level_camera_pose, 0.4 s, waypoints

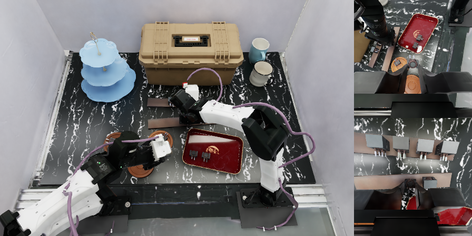R 51 911 511, -3 82 57, 100 0 6, 31. L -48 798 305, 80 49 35, 29 20 -94, 31. Camera 946, 0 87 49, 100 0 0
R513728378497582557600500506031 L488700326580549535529520406031

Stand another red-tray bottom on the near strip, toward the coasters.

R513728378497582557600500505047 L488700326580549535529520406020
